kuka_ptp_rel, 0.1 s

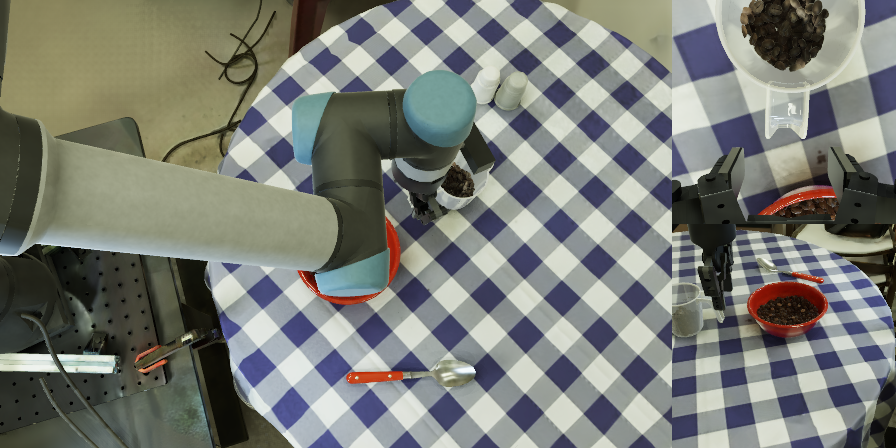R joints -202 -60 102 -133 -91 -22, 610 -108 93, 0 -1 -100, -1 -100 1, 54. Camera 400 -304 935, 10 23 -97, 91 -42 0

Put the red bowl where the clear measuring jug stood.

PTP_REL {A1 2.37, A2 -0.97, A3 1.23, A4 0.02, A5 -3.92, A6 5.12}
GRIP(41.7)
